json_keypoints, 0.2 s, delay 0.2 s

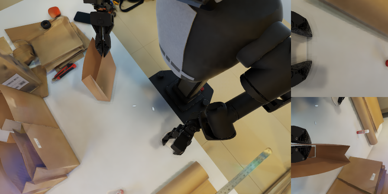R 260 -233 264, 49 56 -67, 75 -66 0, 2. L 234 253 8, 52 14 -84, 26 -96 0, 56. Camera 340 194 875, -18 -26 -95, -82 58 0
{"right": {"points": [201.2, -300.3, 344.6, 251.7, -226.2, 264.1, 267.9, -240.3, 264.1]}, "left": {"points": [172.0, 236.3, 109.5, 244.2, 216.4, 8.3, 224.1, 289.5, 8.1]}}

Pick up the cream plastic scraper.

{"right": {"points": [201.4, -300.5, 344.7, 252.4, -226.9, 264.1, 267.5, -240.1, 264.1]}, "left": {"points": [139.7, 227.6, 104.3, 208.9, 206.9, 1.2, 189.4, 280.2, 1.4]}}
